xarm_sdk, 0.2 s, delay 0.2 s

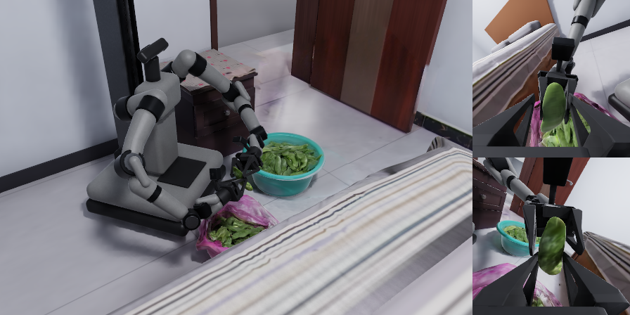R 410 -158 346, 35 93 11, 81 -35 47, 39. L 400 -162 376, -18 -96 -21, -88 26 -40, 58. Camera 827 -1398 1346, -27 78 -56, 94 33 0
right.set_servo_cartesian([409.5, -158.3, 346.5, 77.3, -61.3, 170.8])
right.set_gripper_position(372)
left.set_servo_cartesian([400.1, -162.5, 375.5, -117.5, -63.2, -165.9])
left.set_gripper_position(546)

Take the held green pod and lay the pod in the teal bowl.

right.set_servo_cartesian([409.5, -158.3, 346.5, 77.3, -61.3, 170.9])
right.set_gripper_position(344)
left.set_servo_cartesian([397.5, -163.8, 374.9, -117.9, -63.2, -165.8])
left.set_gripper_position(455)
